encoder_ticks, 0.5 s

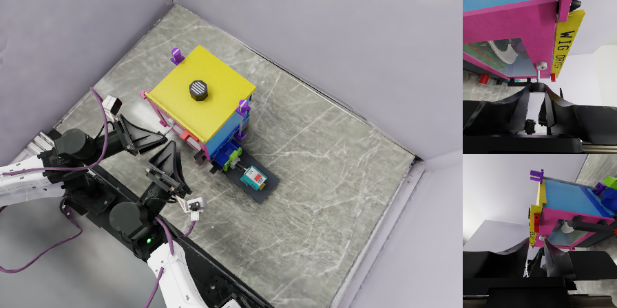R joints 76 94 54 40 75 80, 251 58 281, 100 1 0, 0 -17 -99, 35. L joints -28 41 17 21 -2 -83, 262 130 243, 89 -46 -6, 0 -14 99, 34. Camera 201 -149 883, 20 15 -97, 58 -81 0
2907,3112,2660,2504,2906,2955,35,1726,2519,2245,2285,2029,1108,34

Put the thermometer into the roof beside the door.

2885,3120,2662,2515,2885,2958,36,1732,2527,2259,2290,2015,1112,20
